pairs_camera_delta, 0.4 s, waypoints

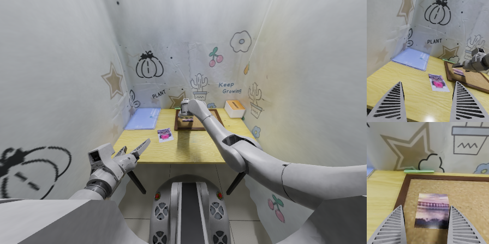R 19 -51 882, 0 6 100, 100 -3 1, 105. L -230 111 507, 1 -30 95, 95 -31 -10, 119. Camera 572, -2 -78 -63

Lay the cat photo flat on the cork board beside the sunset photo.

R: position x=-94 y=+80 z=-100 rotation rx=-4.0 ry=-8.1 rz=-7.1 grip=+1 | L: position x=+0 y=+0 z=+0 rotation rx=+0.1 ry=+0.0 rz=+0.0 grip=+1
